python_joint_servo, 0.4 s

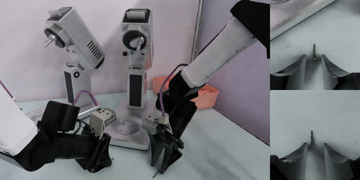R joints 22 107 55 -46 -49 -102, 216 -112 19, -37 66 -65, 87 49 0, 30. L joints -38 103 30 38 19 13, 279 27 19, 42 -74 -53, -87 -50 1, 26. Camera -114 55 399, 89 -25 -38, -27 -96 2
right.servo_j([0.377, 1.870, 0.954, -0.810, -0.849, -1.785])
right.gripper.move(0.030)
left.servo_j([-0.662, 1.792, 0.530, 0.670, 0.331, 0.218])
left.gripper.move(0.026)

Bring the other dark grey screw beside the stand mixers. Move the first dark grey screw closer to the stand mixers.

right.servo_j([0.373, 1.869, 0.928, -0.809, -0.858, -1.787])
left.servo_j([-0.662, 1.793, 0.517, 0.682, 0.334, 0.224])
